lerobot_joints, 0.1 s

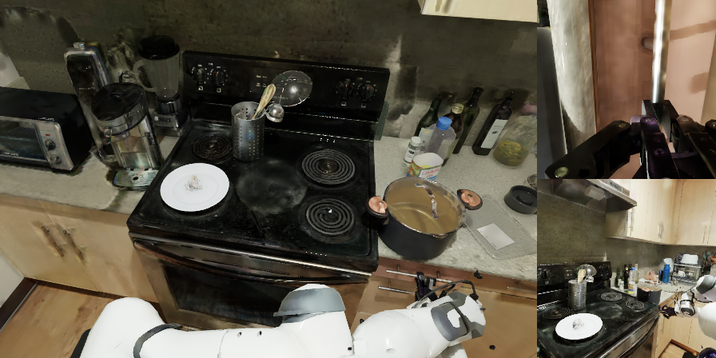R joints -83 75 26 -68 74 134 133, 481 -658 -79, 95 -5 -30, -30 2 -95, 13. Camera -139 -258 877, 72 9 -69, 13 -99 1
{"j1.pos": -83.0, "j2.pos": 74.6, "j3.pos": 25.7, "j4.pos": -67.7, "j5.pos": 73.9, "j6.pos": 133.6, "j7.pos": 132.7, "grip.pos": 14}

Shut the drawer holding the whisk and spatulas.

{"j1.pos": -82.0, "j2.pos": 76.2, "j3.pos": 26.8, "j4.pos": -66.1, "j5.pos": 75.4, "j6.pos": 134.8, "j7.pos": 132.0, "grip.pos": 0}
